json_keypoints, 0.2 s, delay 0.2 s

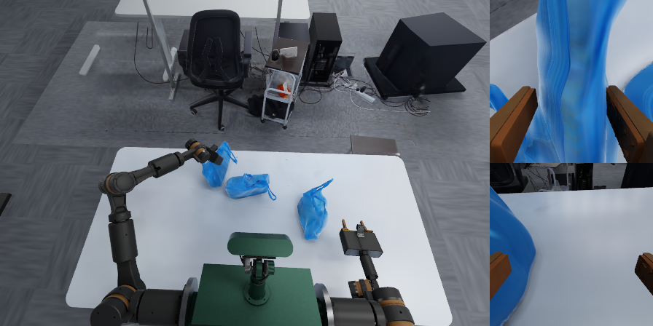R 348 -434 131, 93 -2 -37, -3 -100 -3, 72. L 651 212 141, 33 -19 -92, -50 -87 0, 38. Camera 19 31 1210, 49 2 -87, 4 -100 0
{"right": {"points": [236.7, -431.6, 175.9, 349.5, -387.7, 132.8, 346.6, -479.6, 129.7]}, "left": {"points": [610.7, 234.4, 251.8, 636.3, 186.6, 141.0, 665.0, 236.6, 141.0]}}

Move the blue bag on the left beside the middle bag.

{"right": {"points": [236.7, -431.6, 175.9, 349.6, -387.8, 132.8, 346.6, -479.7, 129.7]}, "left": {"points": [610.6, 234.4, 251.6, 629.5, 174.8, 140.8, 671.6, 248.3, 140.8]}}
